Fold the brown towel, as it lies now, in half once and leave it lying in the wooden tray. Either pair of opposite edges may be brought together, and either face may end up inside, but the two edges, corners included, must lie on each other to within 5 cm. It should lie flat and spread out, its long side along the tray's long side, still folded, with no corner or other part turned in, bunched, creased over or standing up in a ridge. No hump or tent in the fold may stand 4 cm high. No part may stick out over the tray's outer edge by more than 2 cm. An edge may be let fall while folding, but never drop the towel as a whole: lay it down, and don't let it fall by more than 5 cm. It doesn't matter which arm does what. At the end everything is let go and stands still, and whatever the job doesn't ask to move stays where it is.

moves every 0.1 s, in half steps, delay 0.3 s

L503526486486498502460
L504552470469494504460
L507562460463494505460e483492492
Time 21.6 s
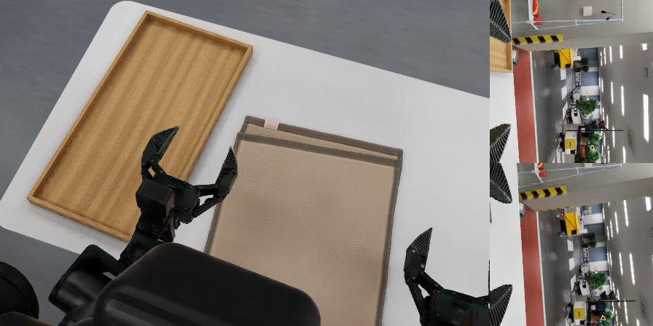C562 R588721340526505596596510474095e534705200 L488725386537502593593505463095e417711253

L509558459465494504467e475496507
L509558461466496506483
L513556460465496504491
L509554466465494504500e507508517
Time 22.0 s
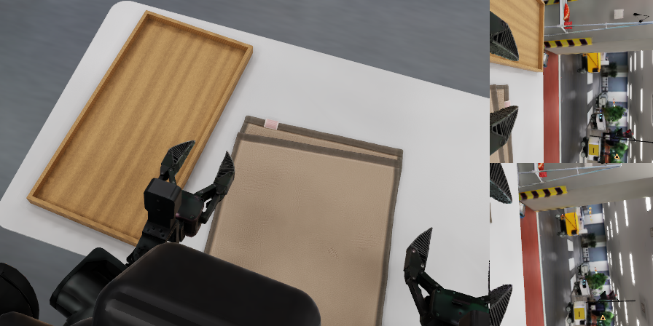C562 R588721340526505596596510474094e534705200 L488736380533522592594501466055e417711251

L508554468465494504500e506512528
L507524486482498503500
L505524491486496502500
L503536488480496504500e506510528
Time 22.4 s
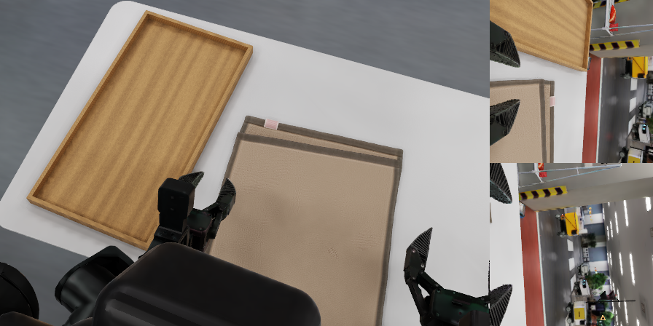C562 R588721340526505596596510474094e534705200 L489750372528548583596496471043e418711252

L503538488479496502500e501510537
L500518500491498504500
L500520500493498503500
L500522500490498502500e491504530
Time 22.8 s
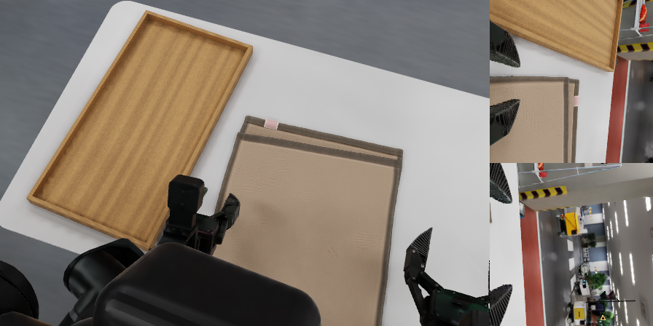C562 R588721340526505596596510474094e534705200 L490757368524560576596493474043e419713256

L499522503489498500500e483504536
L497516508
L500514504496500502500
L500516500493500503500
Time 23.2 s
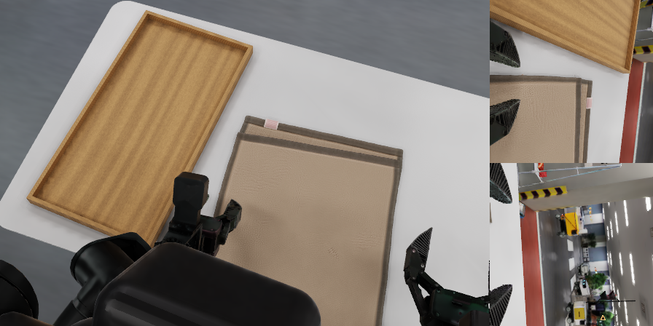C562 R588721340526505596596510474094e534705200 L490761367523566572597493476043e419714260

L501514502492498501500e487502530
L497514503e479500533
L496508506
L500504500
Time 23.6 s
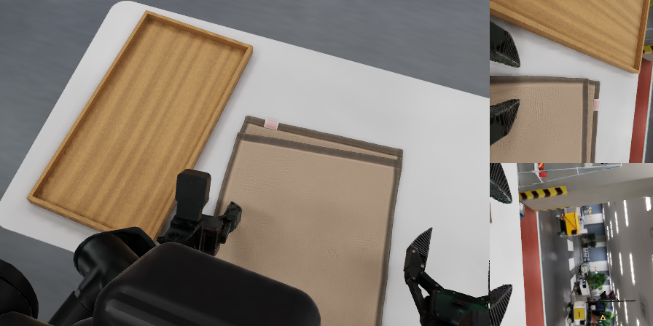C562 R588721340526505596596510474094e534705200 L491765367522569569597493477043e419715264

hold
hold
hold
L501506502
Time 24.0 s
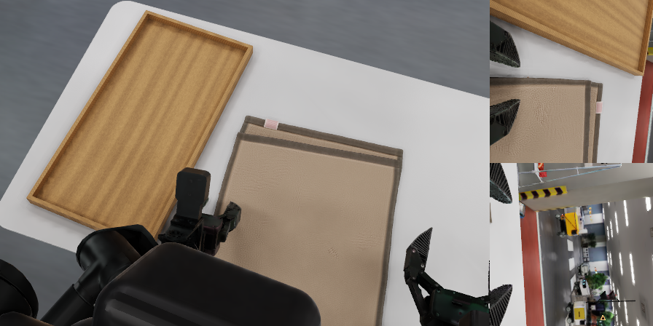C562 R588721340526505596596510474094e534705200 L490766367521570568597493477043e416715267

L501512502
L501512502
L500512500e483498520
L501514502e480496524
L501514502
L502512499
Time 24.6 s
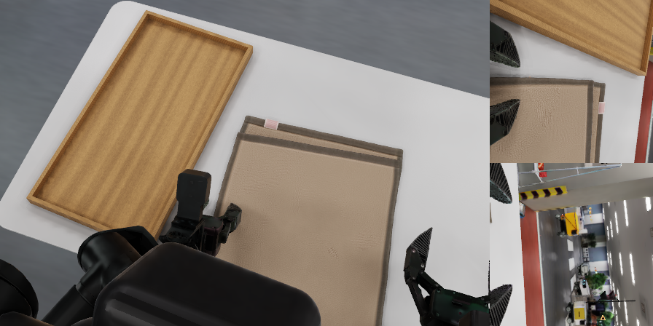C562 R588721340526505596596510474094e534705200 L490768367521570568597492478043e416715267

L500512500
L498512501e490498513
L497518499e487498516
L500500500500500500500
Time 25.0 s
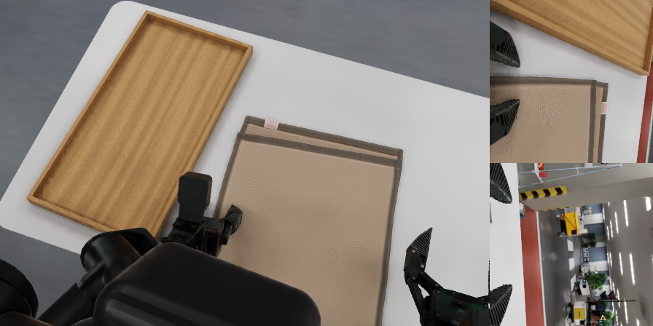C562 R588721340526505596596510474094e534705200 L491770368521570568597492477043e413714270

L500500500
hold
hold
L500504500500500500460
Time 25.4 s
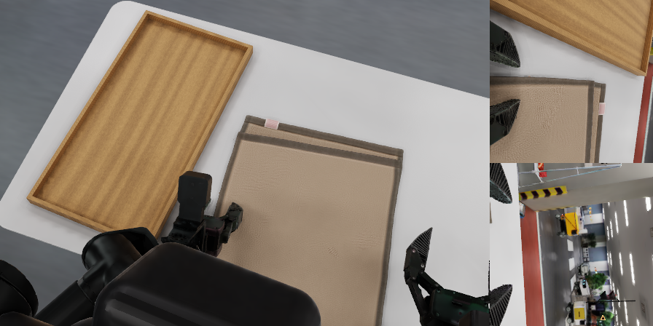C562 R588721340526505596596510474094e534705200 L491770368522569569597492478043e412714272

L500504500500500500460
L497506499500500500466
L498510494498500501484
L497510493498500501491
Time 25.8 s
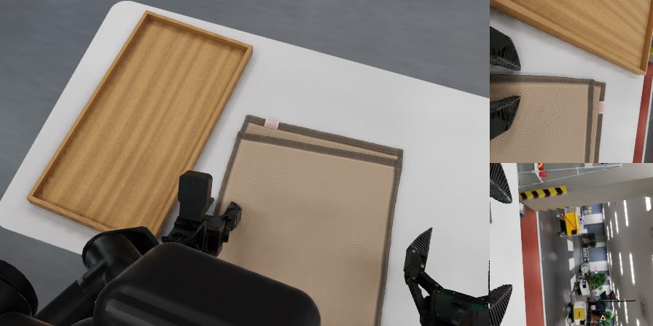C562 R588721340526505596596510474094e534705200 L491769369522569569597492478025e412714272

L497510493499500503491
L497510493499500503491
L498508494
L498508494
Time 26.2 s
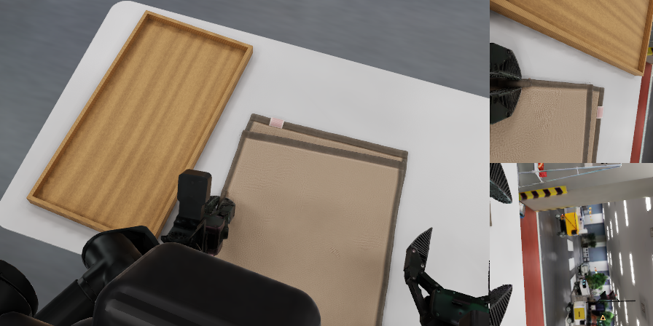C562 R588721340526505596596510474094e534705200 L491769369522568570597491478009e412714272

L498508494
L498488494
L498468494
L497436503
L495408519
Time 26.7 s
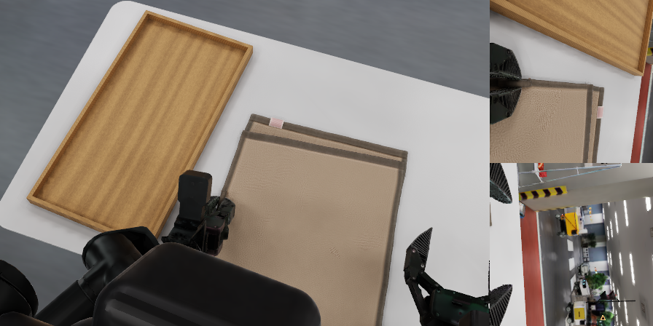C562 R588721340526505596596510474094e534705200 L491769369521568570597492478009e412714272

L487402540504502498491
L479406557506504499491e493498555
L467412571507502501491e491496565
L463418572505502502491
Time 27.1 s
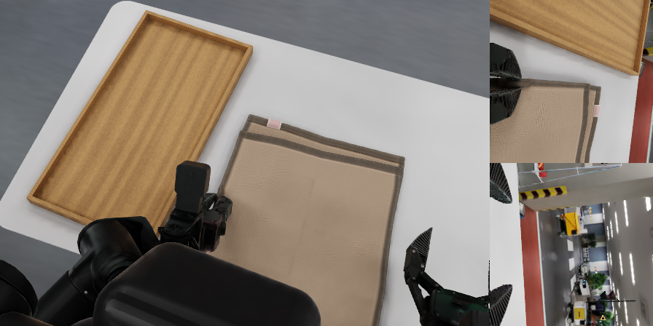C562 R588721340526505596596510474094e534705200 L490760368521571567597493477009e412714274

L461422576505502502491
L458426579507502501491
L454438574506500504491
L452446566506500504491
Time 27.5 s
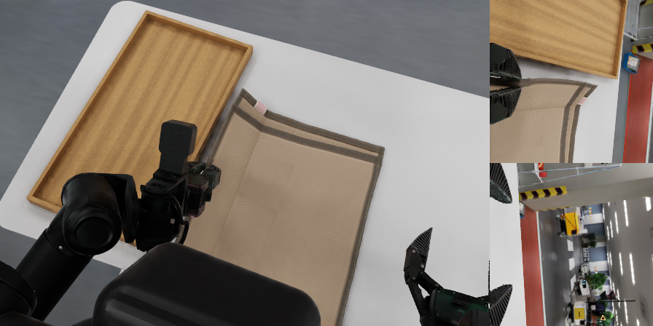C562 R588721340526505596596510474094e534705200 L485746378523572566596494473009e411713285

L471464543
L467470540
L461470541500502500491
L442464553503502503491e451462543
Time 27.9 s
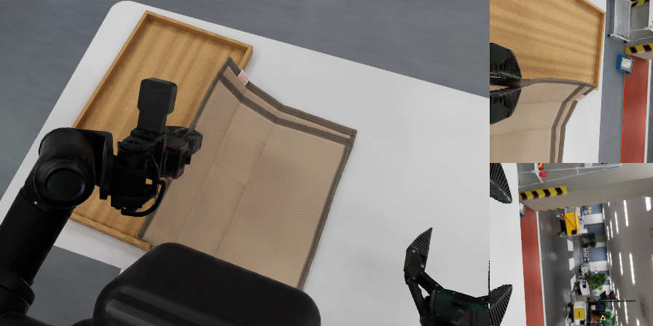C562 R588721340526505596596510474094e534705200 L476736390522571567596497471009e409710296

L440462554e443456540
L439470550503500503491
L440472548503502503491
L435474547
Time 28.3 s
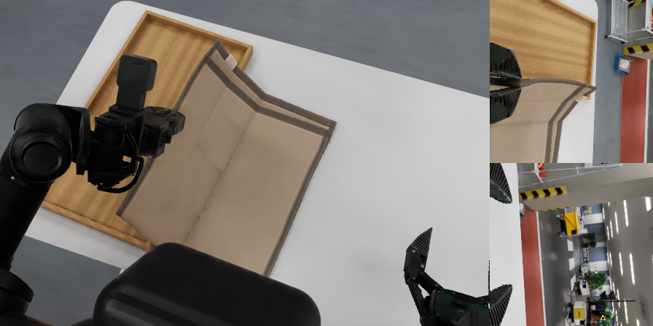C562 R588721340526505596596510474094e534705200 L468732397523571566595498469009e403706301

L433476546
L434478544e451452512
L433480542e450450510
L430484541
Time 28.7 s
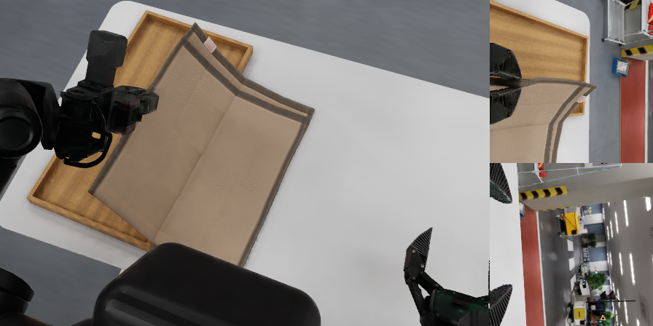C562 R588721340526505596596510474094e534705200 L457729405524571566595499467009e395698306

L431488538
L432484540
L431484538
L437484536
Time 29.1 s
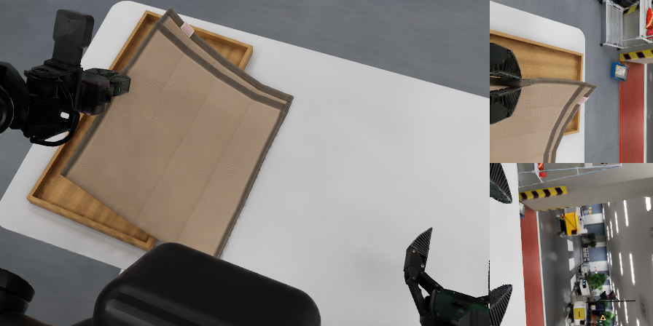C562 R588721340526505596596510474094e534705200 L444727412524571566595499467009e386690307

L446486532
L459488526
L477490517
L480490515
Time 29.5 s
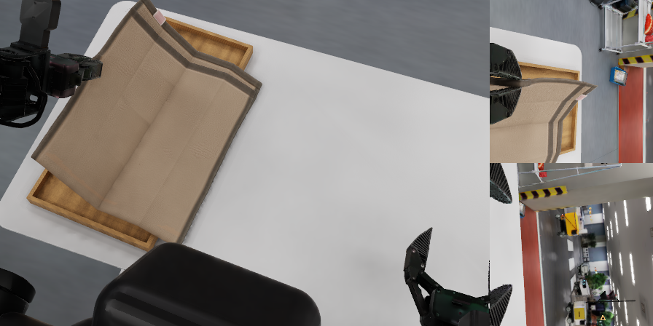C562 R588721340526505596596510474094e534705200 L432725418523571567595499468009e381684308

L480490515
L478490516
L484490513
L486490513
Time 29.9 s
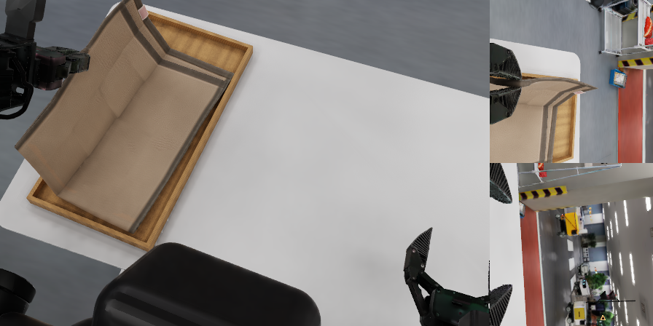C562 R588721340526505596596510474094e534705200 L427724421523571567595499468009e380681308

L488490512
L488490512
L488490512
L493490509
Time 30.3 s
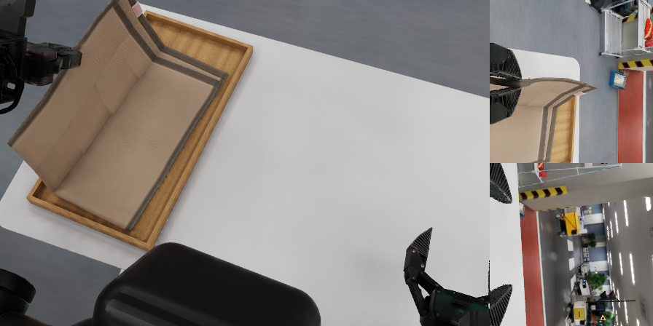C562 R588721340526505596596510474094e534705200 L424724423523571567595499468009e379680308

L498492505
L502492506
L502492506
L502492506
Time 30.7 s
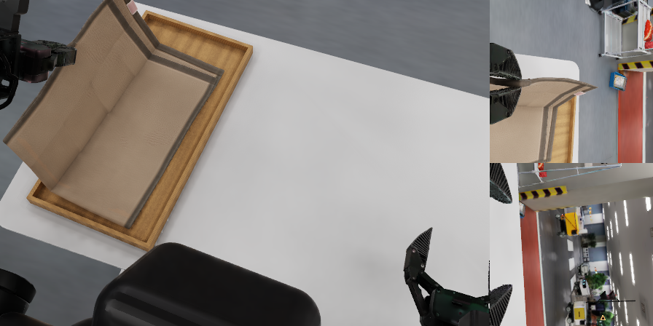C562 R588721340526505596596510474094e534705200 L421724424522571567595499469009e378678309

L502490506
L502492504
L501494502
L501496502
hold
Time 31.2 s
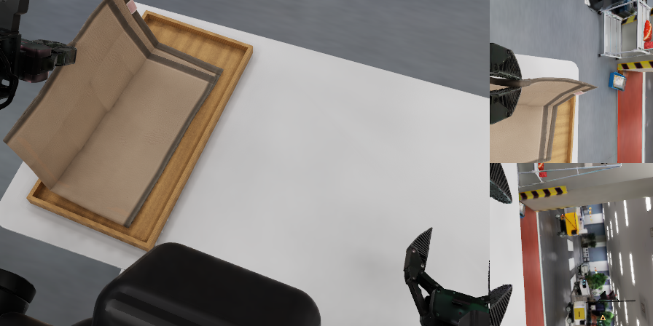C562 R588721340526505596596510474094e534705200 L421724424522571567595500469009e378678309

hold
hold
L515502494500502504491
L529504487501502506491
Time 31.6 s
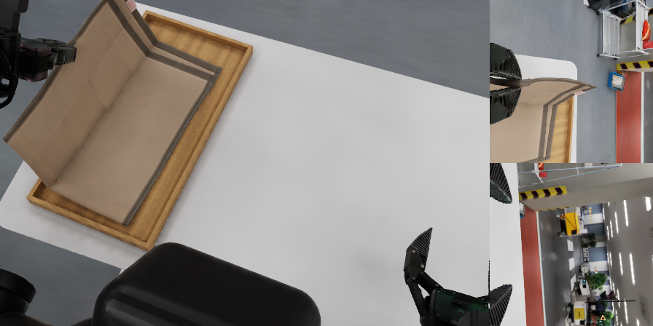C562 R588721340526505596596510474094e534705200 L422723425523570567595500468009e378679309

L554506479503504507491
L567510473504504509491
L575514468502504510491
L576514470502504510491
L574514470504506509491
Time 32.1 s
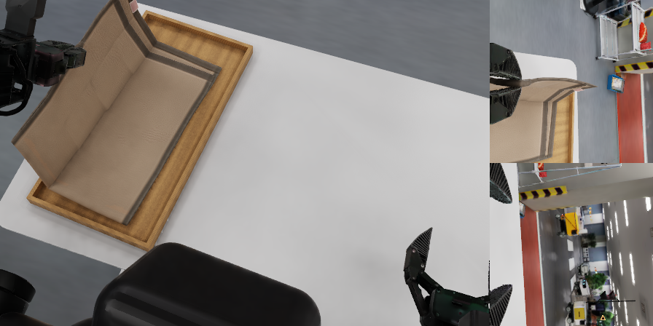C562 R588721340526505596596510474094e534705200 L427723422519570569595506468009e380681309

L574516470505506511491
L570524470503504512491
L572528471502504510491
L569534473502504510491
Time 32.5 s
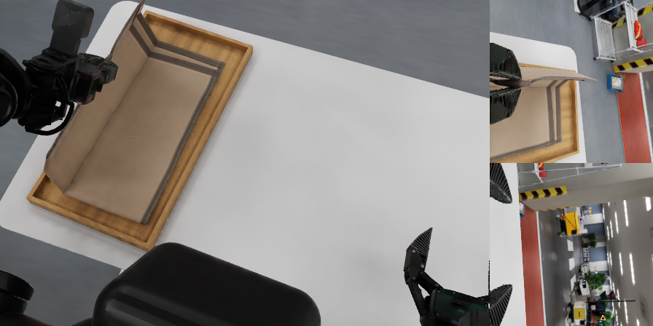C562 R588721340526505596596510474094e534705200 L440726417514569571593515467009e386688310

L567538473503504512491e531522506
L563544473503504512491e528520503
L559548475503506512491
L554556475503506512491
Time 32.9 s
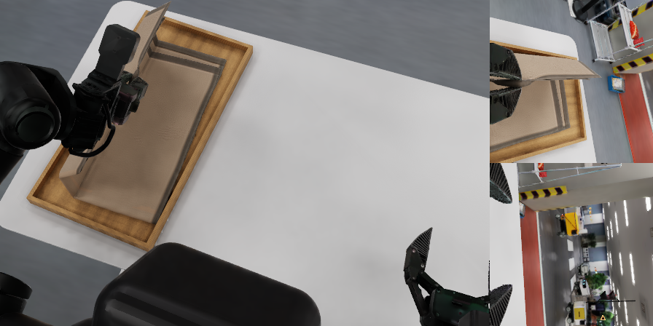C562 R588721340526505596596510474094e534705200 L453731412509568573591524467009e393694312

L553560475502504510491
L544566477502504510491
L540568481503504512491
L524546485499502509491
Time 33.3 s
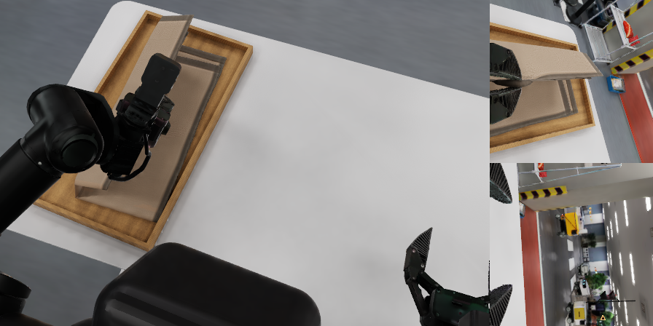C562 R588721340526505596596510474094e534705200 L463740408505566575588533465009e399698312

L520542487499502507491
L515540494502500506491
L519548488501502506491
L511532489
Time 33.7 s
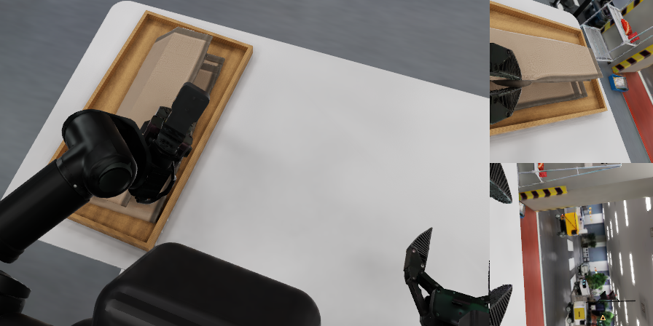C562 R588721340526505596596510474094e534705200 L469750406502564576585539465009e404702311

L508528492
L506524498
L507528495
L504524494
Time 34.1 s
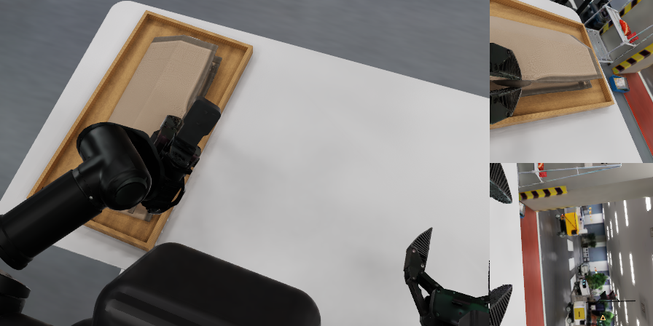C562 R588721340526505596596510474094e534705200 L471756405500564577583542465009e406703310

L502522495
L502520495
L502522495
L504522494
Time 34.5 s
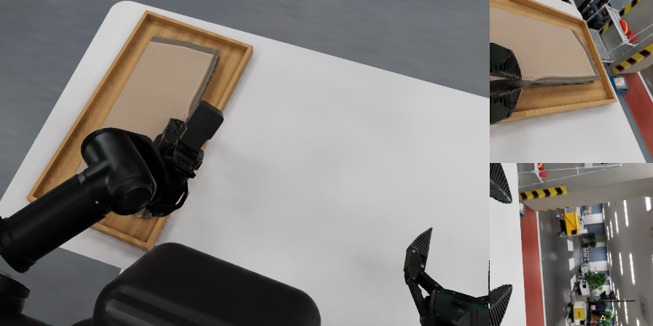C562 R588721340526505596596510474094e534705200 L472760405501563577583542465009e407704310

L501516493
L501510493
L500508496
L500508496
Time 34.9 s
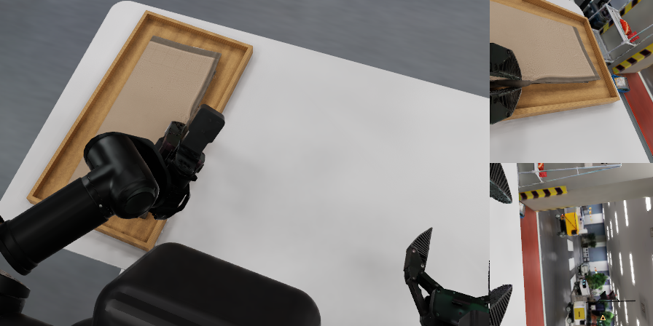C562 R588721340526505596596510474094e534705200 L473762405500563578583542465009e408704310

L500508496
L500506496
L500506496
L501504497
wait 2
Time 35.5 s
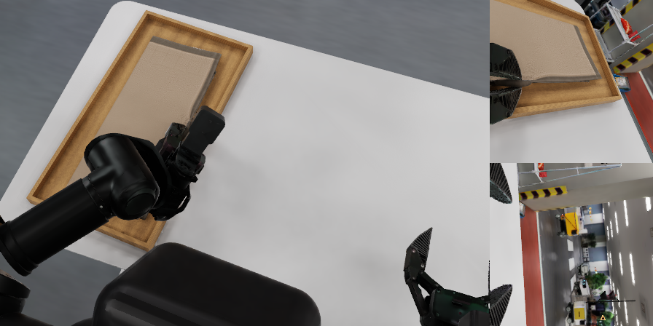C562 R588721340526505596596510474094e534705200 L473763404500564577583542465009e408704309

hold
L500496500500500500519
L502494499500500500519
L507484495500500500517
L511476491500500500508
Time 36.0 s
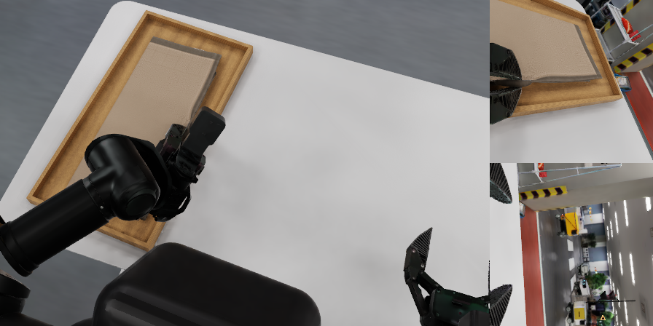C562 R588721340526505596596510474094e534705200 L473763404500564577583542465010e408705309

L512458477498500496500
L509442466499500492500
L492432445496500486519
L473432427494498481519
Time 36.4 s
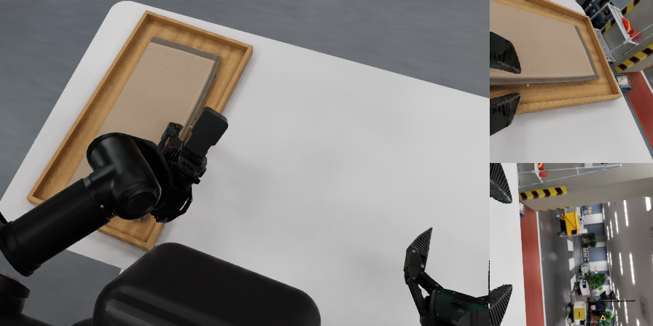C562 R588721340526505596596510474094e534705200 L474761402500565576583543464027e408705309

L455432421494498481515
L449434417494498481506
L447438423496498485500
L450442428496498486500
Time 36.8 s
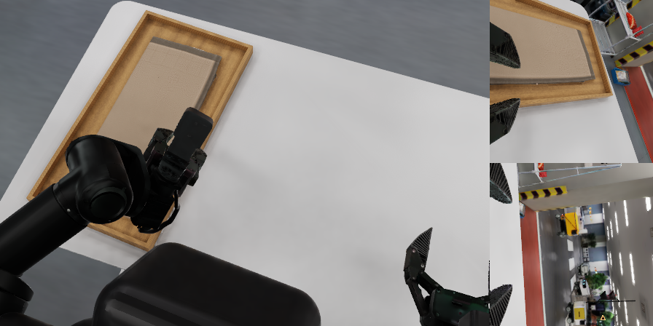C562 R588721340526505596596510474094e534705200 L472748389507567574587532463042e401704302

L460456447496498491500e457478446
L469466463498498494500e474486459
L486482482
L494492496
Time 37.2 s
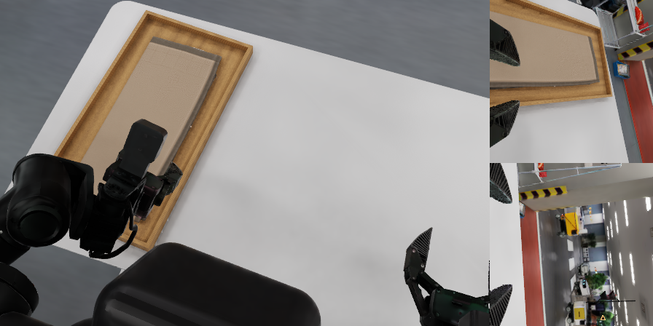C562 R588721340526505596596510474094e534705200 L463737374514569571591520462046e388699290

hold
hold
hold
hold
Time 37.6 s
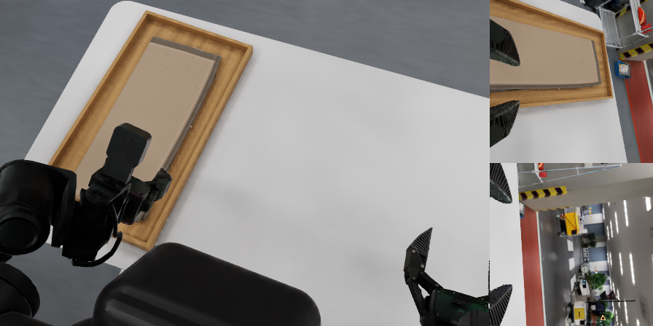C562 R588721340526505596596510474094e534705200 L461734371515570570591518463046e385698286

hold
hold
hold
hold
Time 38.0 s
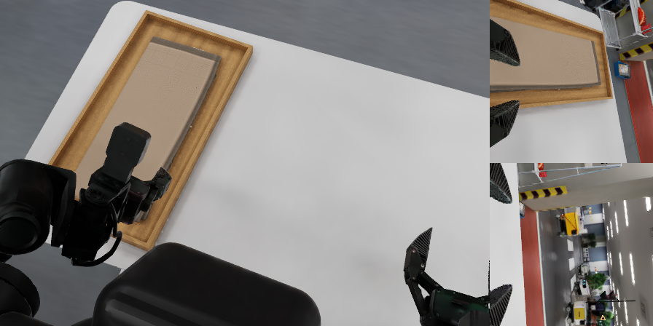C562 R588721340526505596596510474094e534705200 L461734371515570570591518463046e385697286

hold
hold
hold
hold
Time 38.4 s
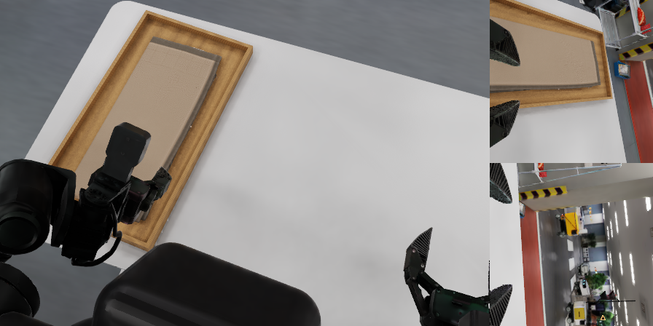C562 R588721340526505596596510474094e534705200 L461733371515570570591518463046e385697286

hold
hold
hold
hold
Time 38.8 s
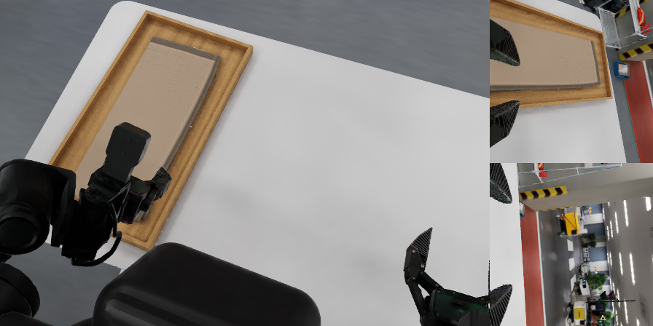C562 R588721340526505596596510474094e534705200 L461733371515570570591518463046e385697286

done
